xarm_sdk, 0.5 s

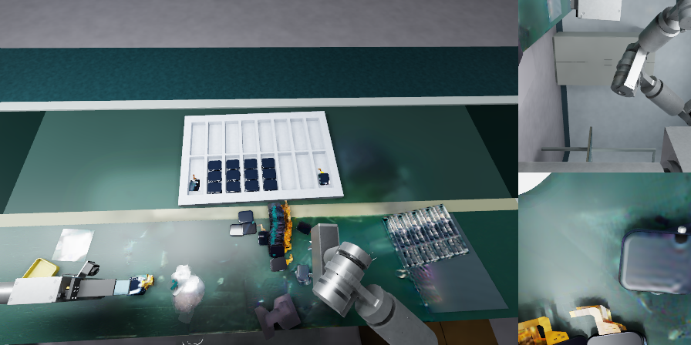R 399 -185 75, 6 -1 -100, -100 6 -6, 59. L 351 274 190, 1 -100 -1, 0 -1 100, 59. Camera 342 -12 770, 43 -4 -90, -3 -100 3
right.set_servo_cartesian([399.1, -184.8, 74.8, -176.7, -0.4, -93.7])
right.set_gripper_position(613)
left.set_servo_cartesian([350.6, 274.4, 190.4, 90.3, 0.1, 0.8])
left.set_gripper_position(615)

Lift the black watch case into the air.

right.set_servo_cartesian([371.8, -170.8, 58.8, -179.8, 0.0, -102.3])
right.set_gripper_position(621)
left.set_servo_cartesian([350.6, 274.4, 190.4, 90.3, 0.0, 0.8])
left.set_gripper_position(619)
